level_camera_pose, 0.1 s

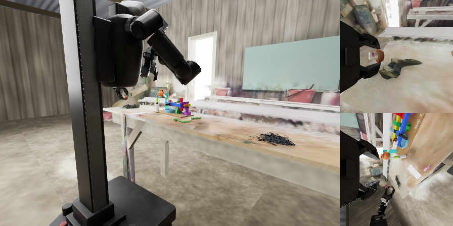R -161 -18 1318, -14 60 79, -97 -26 2, 75. L -432 157 1686, 37 78 51, -43 63 -65, 54. Camera 258, 0 18 98, 100 0 0
R460496580486560579403474502075 L392539671537578551457563435054

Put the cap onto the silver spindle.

L406537656552576538477556420039
